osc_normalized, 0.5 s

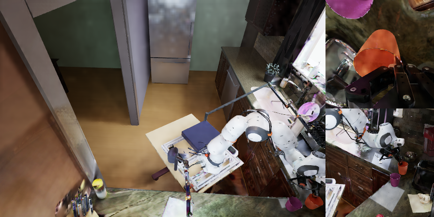R 321 -559 118, 5 -37 -93, 85 50 -15, 4. Camera -790 -470 1297, 39 65 -65, 86 -51 0

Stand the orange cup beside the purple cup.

[0.001, 0.002, -0.001, 0.000, 0.000, 0.000, 1.00]
